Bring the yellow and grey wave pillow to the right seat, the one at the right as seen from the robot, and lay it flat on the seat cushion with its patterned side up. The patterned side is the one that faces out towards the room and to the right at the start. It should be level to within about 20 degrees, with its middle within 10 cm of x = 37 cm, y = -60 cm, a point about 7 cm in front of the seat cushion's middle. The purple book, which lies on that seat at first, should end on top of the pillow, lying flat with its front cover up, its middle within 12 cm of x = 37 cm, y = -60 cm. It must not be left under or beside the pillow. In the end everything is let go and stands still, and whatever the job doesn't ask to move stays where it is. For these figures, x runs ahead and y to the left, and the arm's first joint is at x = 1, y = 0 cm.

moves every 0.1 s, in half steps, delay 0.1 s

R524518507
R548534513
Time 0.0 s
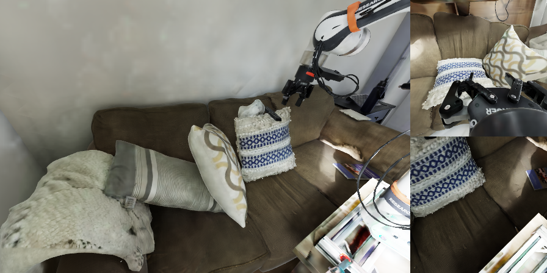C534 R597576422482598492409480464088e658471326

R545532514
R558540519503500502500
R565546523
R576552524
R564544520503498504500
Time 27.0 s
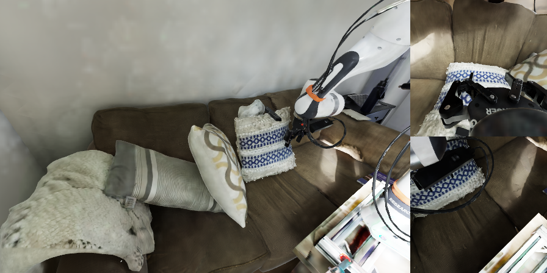C534 R617631427502600502411503454088e637479353

R440454468497508501500
R440454468498508499500
R433450469497508498500
R446456474497508498500
R442454477497508496500
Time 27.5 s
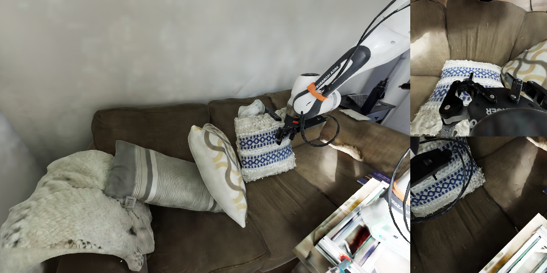C534 R605626423502600504411504455088e638477348

R438454479498508495500
R428450478498508495500
R440458480498508495500
R438458479497508494500
R437458478498508492500
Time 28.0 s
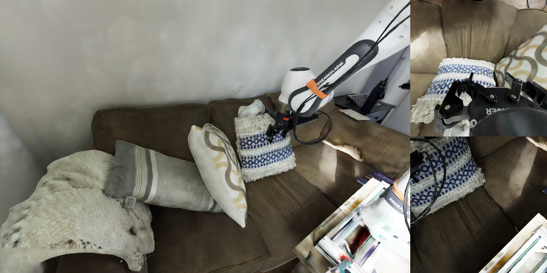C534 R591620419505600506410507457088e637476345

R428454478499508490500
R444460482499508490500
R442460481499508490500
R439460482498510487500
R429458479499510486500
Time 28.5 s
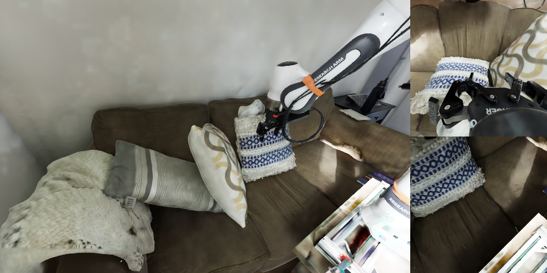C534 R578614415508599507410510458088e635476343

R442466485500508488500
R440468484501508487500
R438470483500510484500
R430468481501510482500
R442474488500508484500
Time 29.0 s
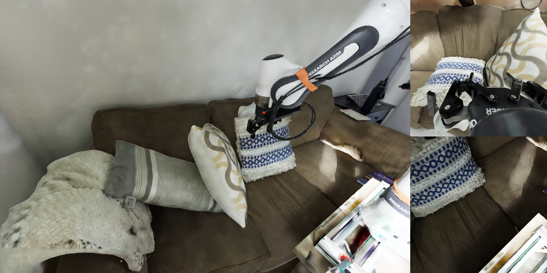C534 R565608410513599508409515461088e631477341

R439472486501508482500
R438470483502510480500
R428464480503510479500
R441470483503508483500
R437468481503508483500
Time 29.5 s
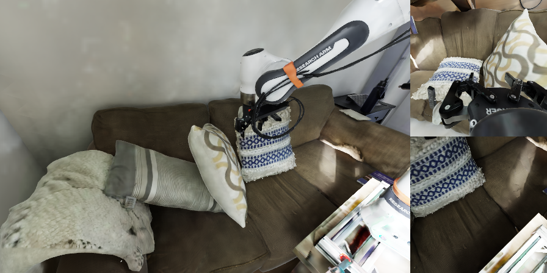C534 R553603406520598509410522463088e625480340

R437468481504510481500
R429462476505510480500
R441468483505508482500
R436468480507508483500
R434468479508508482500
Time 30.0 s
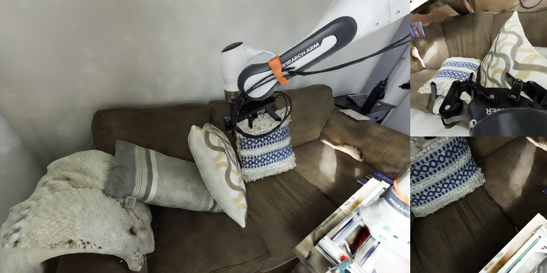C534 R540598400527596512411529466088e616484339

R427462475508510482500
R440468480507508483500
R436470480509508484500
R430470481511508485500
R420468478511510485500
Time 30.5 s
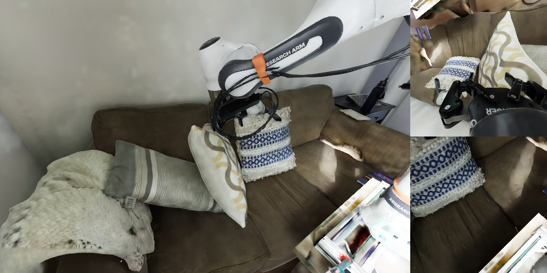C534 R528593396533593516412537470088e608490338

R435472482510508487500
R428476485510508490500
R423478486514508492500
R412476485516508493500
R429480488513508493500
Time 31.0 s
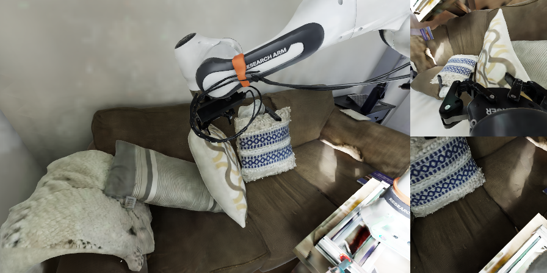C534 R514589392536591522412541475088e598498337

R425486490514506496500
R425490494513506501500
R424490496512506502500
R429490496512506502500
R446492495509506500500
